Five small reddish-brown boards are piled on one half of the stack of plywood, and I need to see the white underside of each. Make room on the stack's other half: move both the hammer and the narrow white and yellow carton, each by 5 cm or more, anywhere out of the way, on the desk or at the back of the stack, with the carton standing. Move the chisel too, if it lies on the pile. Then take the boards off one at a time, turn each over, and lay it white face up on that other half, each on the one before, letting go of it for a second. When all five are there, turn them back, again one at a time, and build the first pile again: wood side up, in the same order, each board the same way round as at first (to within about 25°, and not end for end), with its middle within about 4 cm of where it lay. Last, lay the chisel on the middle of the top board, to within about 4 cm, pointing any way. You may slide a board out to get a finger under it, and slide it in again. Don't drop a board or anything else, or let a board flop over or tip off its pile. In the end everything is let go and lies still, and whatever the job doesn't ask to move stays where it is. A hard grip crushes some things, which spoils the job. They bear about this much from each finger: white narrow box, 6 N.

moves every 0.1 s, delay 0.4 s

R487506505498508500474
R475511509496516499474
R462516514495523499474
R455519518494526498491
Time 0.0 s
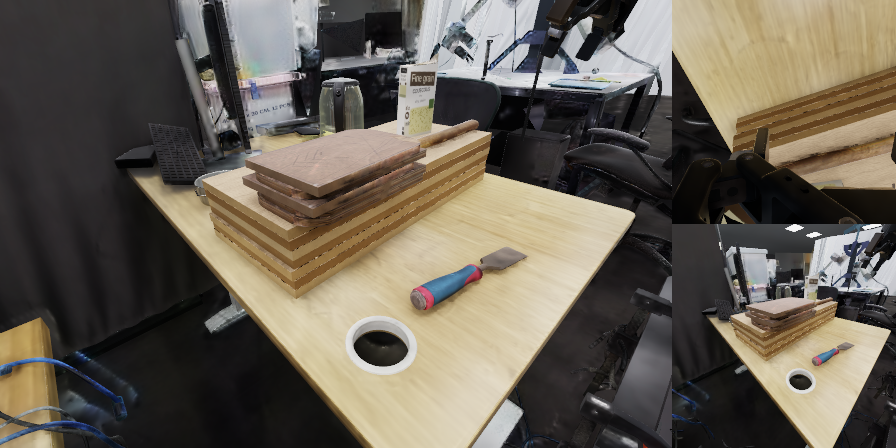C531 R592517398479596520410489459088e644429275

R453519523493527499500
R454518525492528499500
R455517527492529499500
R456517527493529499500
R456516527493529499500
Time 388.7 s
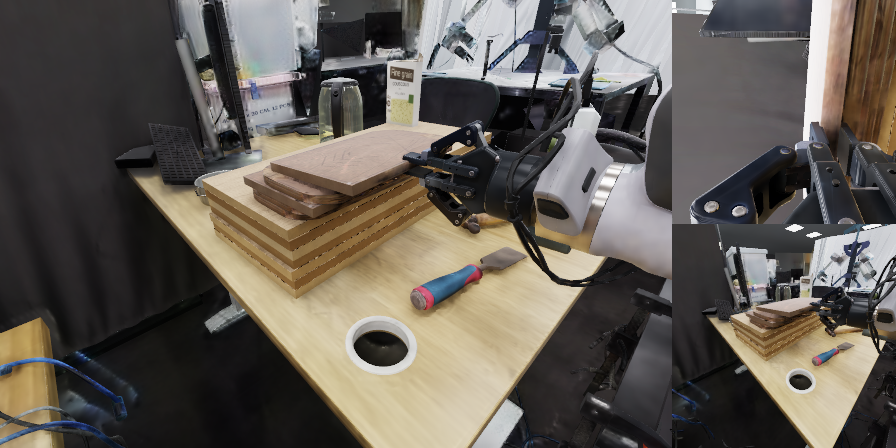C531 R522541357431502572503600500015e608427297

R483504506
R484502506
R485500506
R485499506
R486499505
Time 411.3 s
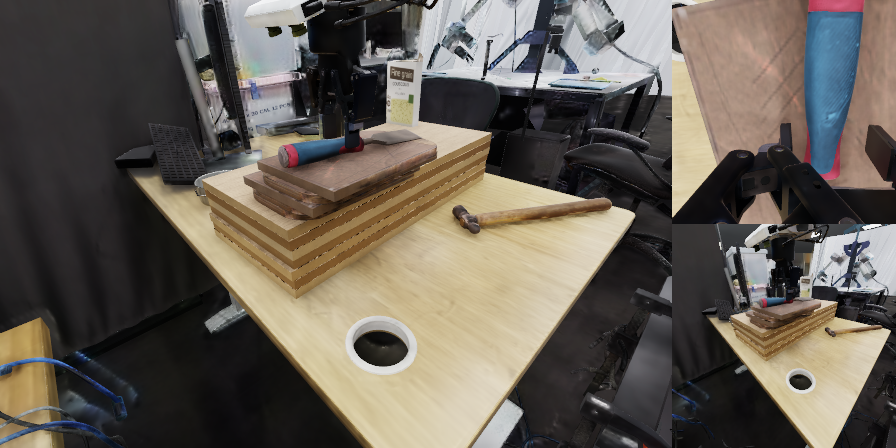C531 R500538370500600501446499584058e600433316

R497502501
R497485501
R497469501
R500456499501498501500
R504447496501495500500
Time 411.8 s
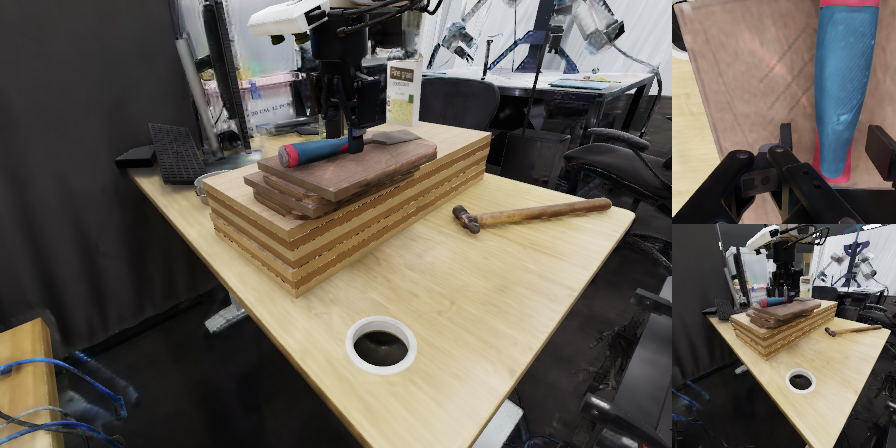C531 R501540370501600500446501584058e600433317

R511449489501488500500
R517455483501482500500
R522463479502477499500
R527470477503474499500
R531475476503472499500
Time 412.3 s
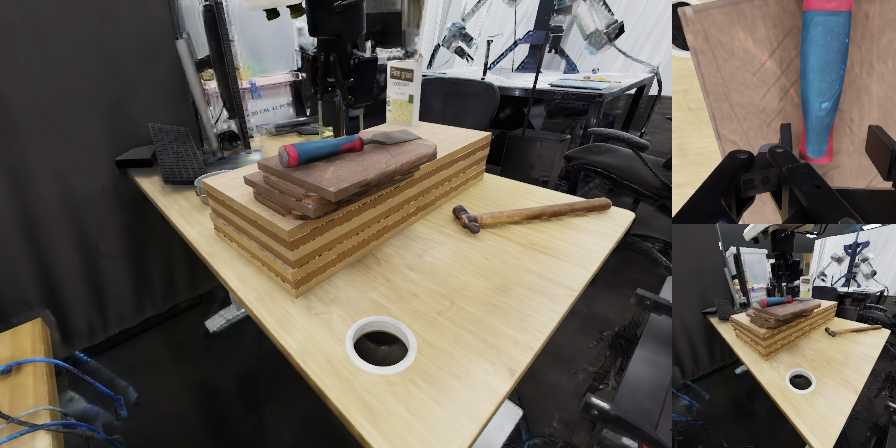C531 R500532371500600502444498583058e601432314

R534477476503471499500
R537476479504471499500
R537475482504471500500
R538475486504471500500
R538475491504471501500
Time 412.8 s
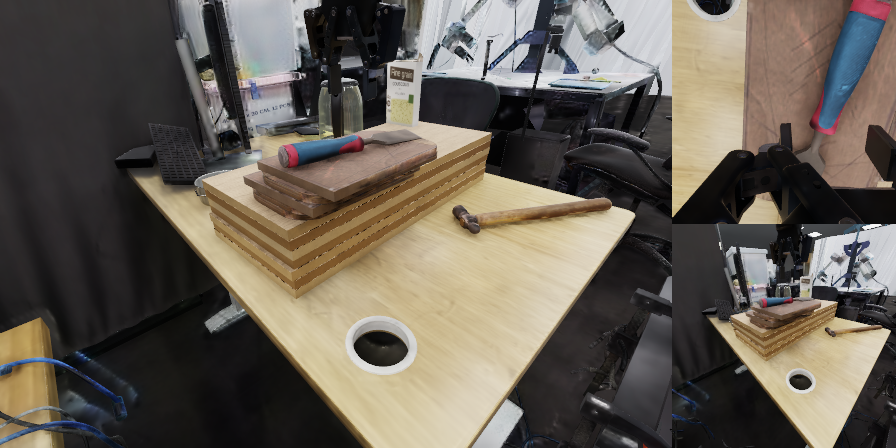C531 R505521366500600507423496564058e608428305

R538477496504471501500
R536478500504471501500
R534479503504471502500
R531480505504471502500
R528482508504470502500
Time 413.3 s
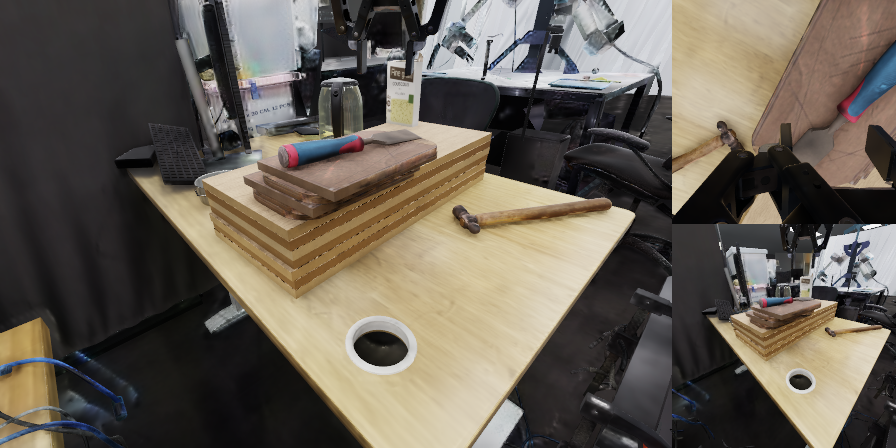C531 R516513363499599512405495532058e617425293

R526483510504470502500
R524485513504470502500
R522487515504470502500
R520488517504470502500
R519489518504470502500
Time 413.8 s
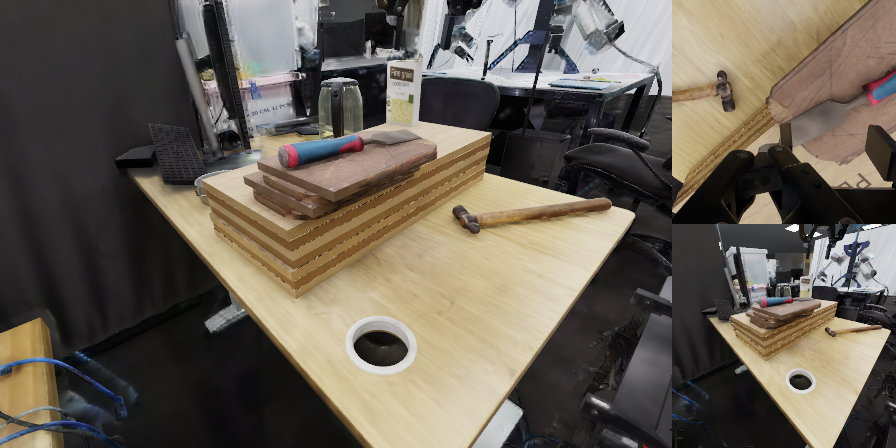C531 R528507368496598517400496497058e625425285

R516490518504472502500
R513491515503474502500
R510492511503478502500
R505493504501484502500
R503494501501487502500
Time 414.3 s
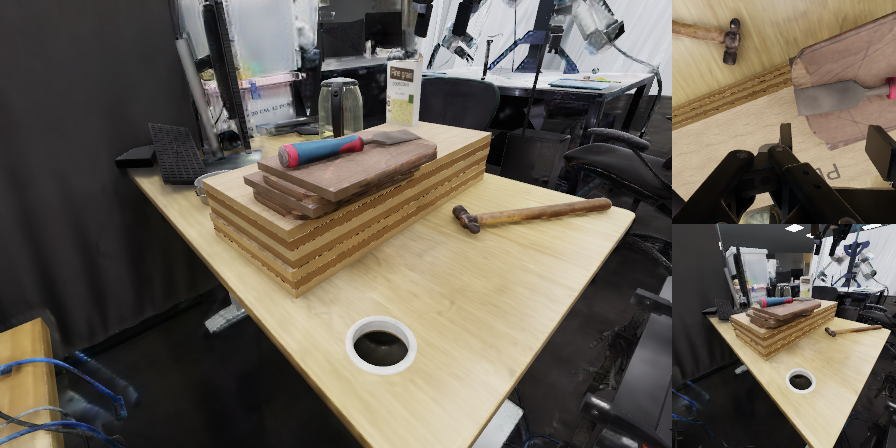C531 R536504378490597520407498462058e630426284

R501494500501488502500
R501495501501488502500
R502495502501488503500
R502495503500488503500
R501496503500489503500
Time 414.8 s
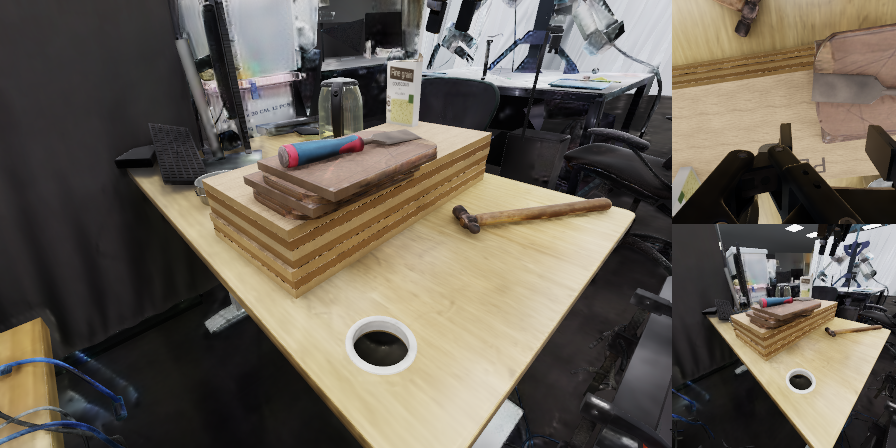C531 R540503384486597521417500444058e632426285

R500496501500490503500
R498496498499493503500
R496497496499495503500
R496497495499496503500
R495497494499496502500
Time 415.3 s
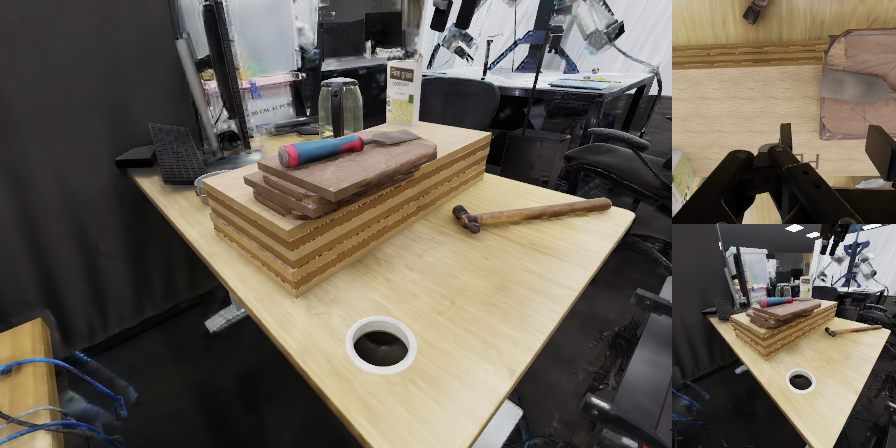C531 R541503388484596522424502435058e632425286

R496497494499496502500
R496497495499496502500
R497497496499497502500
R499497497
R500497498
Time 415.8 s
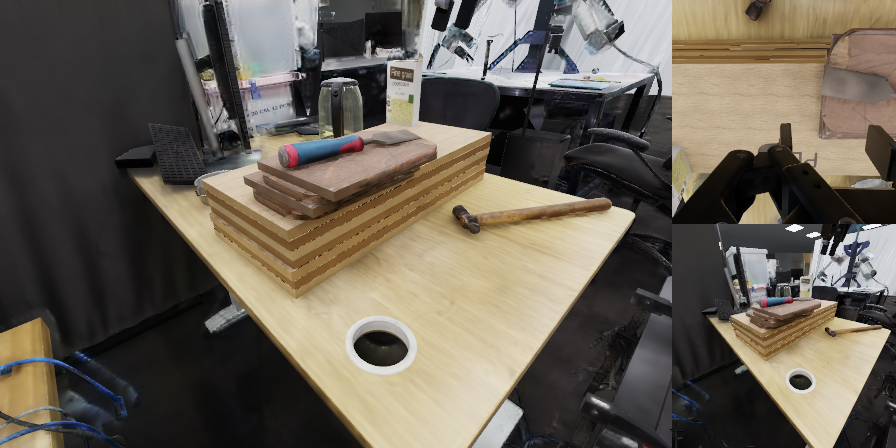C531 R542503388483596522426502433058e633425286

R501497498
R501497498
R501498499
hold
hold
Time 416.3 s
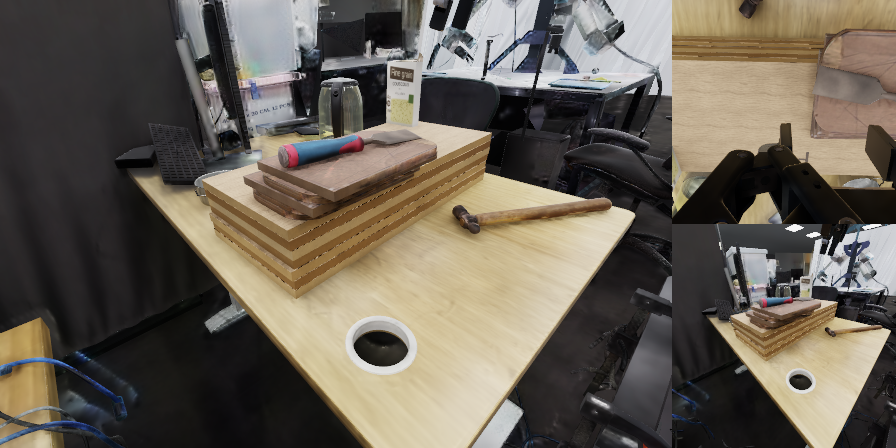C531 R541502387481596520428500431058e633426286

R501501499
R501502499
R501501499
hold
hold
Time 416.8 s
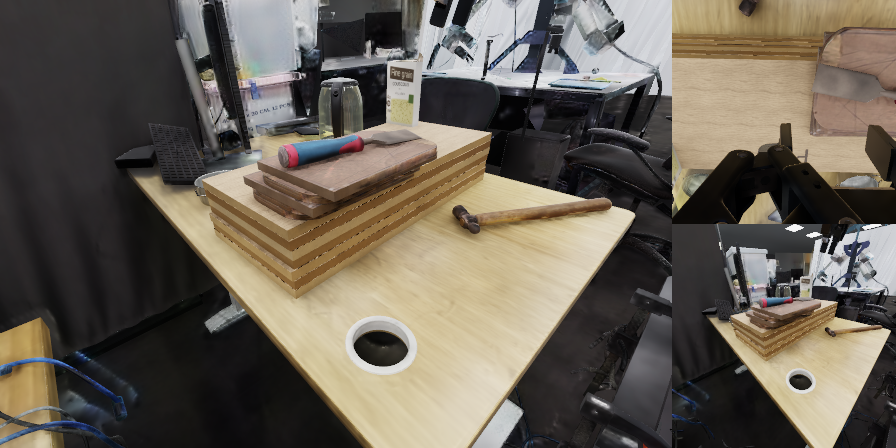C531 R540502387481596520428500431058e634426286

hold
hold
hold
hold
hold
hold
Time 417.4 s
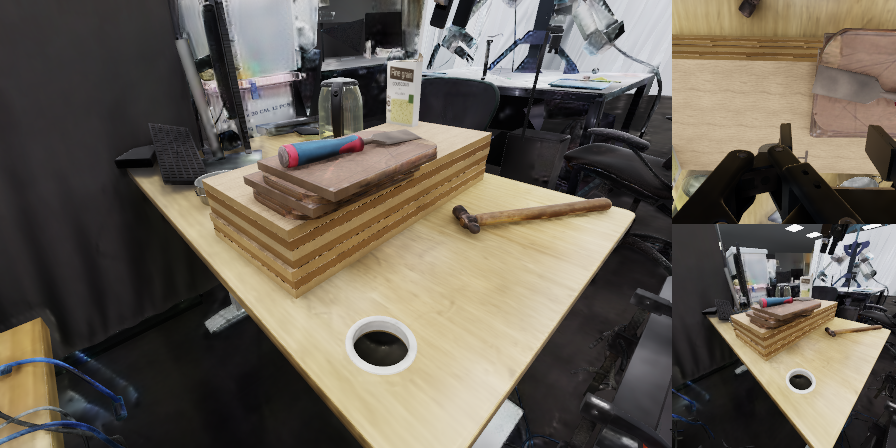C531 R541502387481596520428500431058e634426286

hold
hold
hold
hold
hold
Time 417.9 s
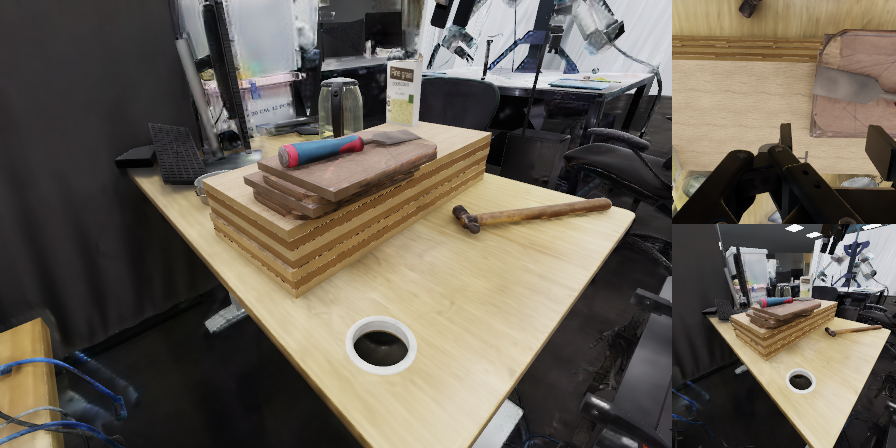C531 R541502387481596520428500431058e634426286

done
